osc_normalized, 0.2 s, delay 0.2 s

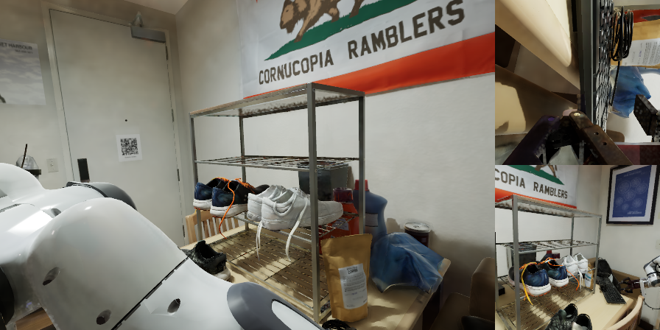R 504 -527 44, 83 47 -30, 27 12 95, 52. Camera 110 -657 514, 67 73 -12, 73 -68 -6

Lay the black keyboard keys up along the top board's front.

[0.071, 0.075, -0.037, 0.006, 0.010, 0.006, -0.20]
